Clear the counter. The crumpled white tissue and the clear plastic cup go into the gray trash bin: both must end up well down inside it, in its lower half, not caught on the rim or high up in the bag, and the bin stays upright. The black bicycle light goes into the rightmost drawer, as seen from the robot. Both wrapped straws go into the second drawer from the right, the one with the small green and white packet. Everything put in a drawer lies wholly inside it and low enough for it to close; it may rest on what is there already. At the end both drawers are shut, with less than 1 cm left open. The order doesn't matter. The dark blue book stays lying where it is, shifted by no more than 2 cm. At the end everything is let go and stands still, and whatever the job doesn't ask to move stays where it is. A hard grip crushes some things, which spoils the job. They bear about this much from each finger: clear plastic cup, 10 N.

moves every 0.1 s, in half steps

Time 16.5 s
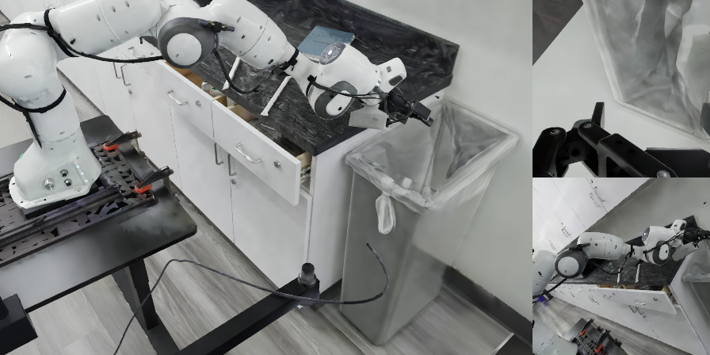C540 R603683524575565512451542576087e453603498

R416434538499498530500
R381408550501496542500
R350398565499496546500
R329396572500496548500
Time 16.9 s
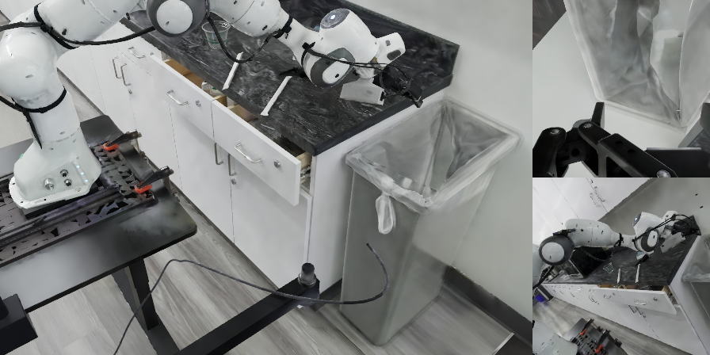C540 R593670533563576515443533575087e448585499

R318416577499498540500
R314438582498498534500
R315464588499500524500
R321482591498500516500
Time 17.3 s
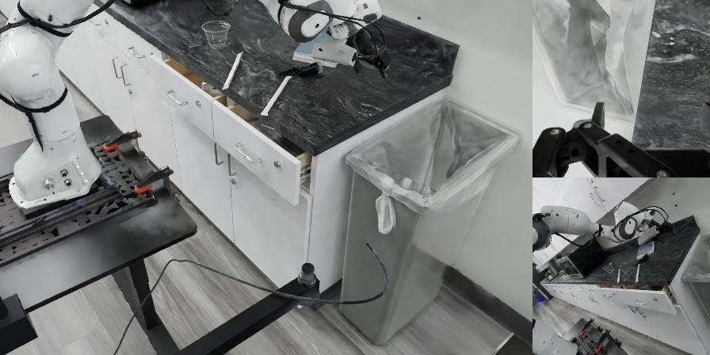C540 R569659549550585516437523574087e436563503

R329492590497502510500
R335494589496502504500
R341490591
R345486590
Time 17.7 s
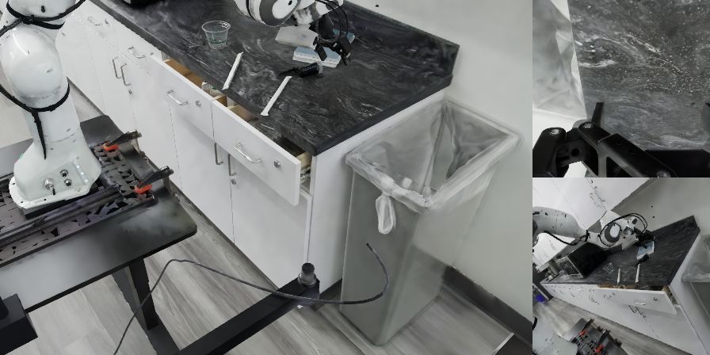C540 R546659566546587515436522574087e423553510

R348484592
R351480592
R353480591
R356478593
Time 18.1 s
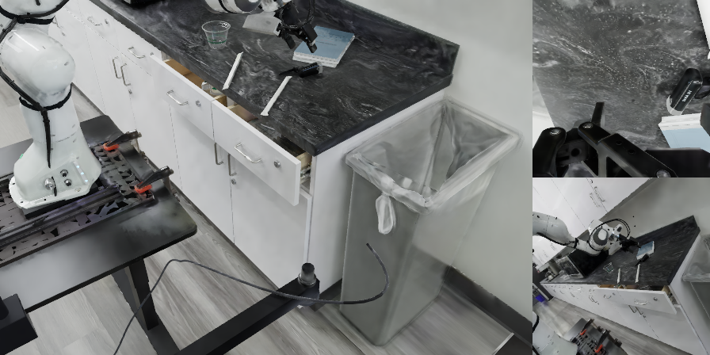C540 R524657583547587514436522574087e411547517

R358480595
R360480595
R360480595
R362480592
